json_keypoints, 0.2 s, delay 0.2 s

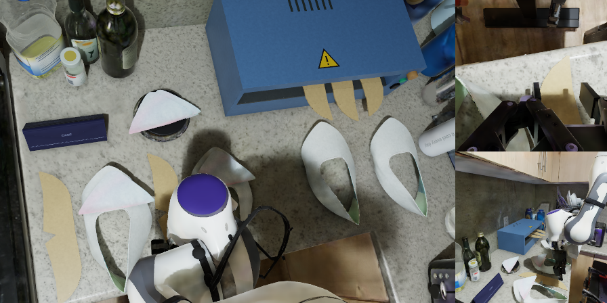R 330 87 66, -21 -6 -98, -1 100 -6, 47. Camera 301 203 953, 27 -23 -94, -6 -97 22
{"arm": {"points": [355.3, 93.7, 183.0, 330.8, 53.3, 67.7, 329.8, 120.3, 63.9]}}

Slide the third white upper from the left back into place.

{"arm": {"points": [364.6, 34.7, 236.0, 343.1, 7.5, 118.3, 338.3, 59.0, 118.6]}}
